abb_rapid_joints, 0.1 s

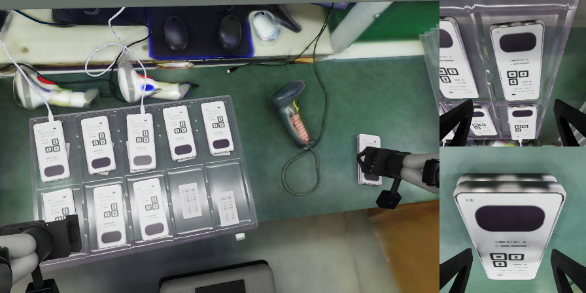R joints -54 48 -68 -59 -79 -36 -16, 498 -386 30, 33 -8 -94, 25 97 1, 74. L joints -51 69 -60 -85 -90 -48 -9, 433 394 91, 27 0 -96, -2 100 0, 79. Camera 400 165 772, 23 -18 -96, -15 -98 15
T_ROB_R: MoveAbsJ [-53.7,48.1,-67.5,-59.5,-79.1,-35.9,-15.6], vmax, fine, tool0;
T_ROB_R: g_MoveTo 74.5;
T_ROB_L: MoveAbsJ [-51.5,68.5,-60.3,-85.0,-89.6,-48.3,-9.0], vmax, fine, tool0;
T_ROB_L: g_MoveTo 79.1;

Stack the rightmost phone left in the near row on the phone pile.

T_ROB_R: MoveAbsJ [-59.4,52.4,-70.2,-66.8,-73.1,-37.9,-20.7], vmax, fine, tool0;
T_ROB_R: g_MoveTo 76.0;
T_ROB_L: g_MoveTo 78.7;
